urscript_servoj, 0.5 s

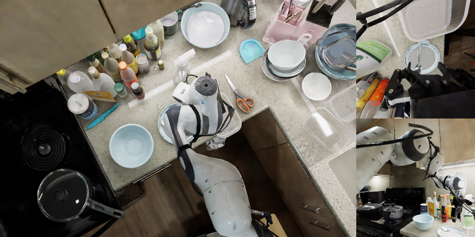R joints -23 38 5 -84 6 120 -98, 674 -205 110, 0 13 -99, -98 22 3, 88. Camera 487 -62 1303, 16 -8 -98, -46 -89 0
servoj([-0.4085, 0.6667, 0.0923, -1.4662, 0.0965, 2.0895, -1.7187])
rq_move(1)

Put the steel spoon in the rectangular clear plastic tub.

servoj([-0.4278, 0.7162, 0.1146, -1.3892, 0.1232, 2.0773, -1.7710])
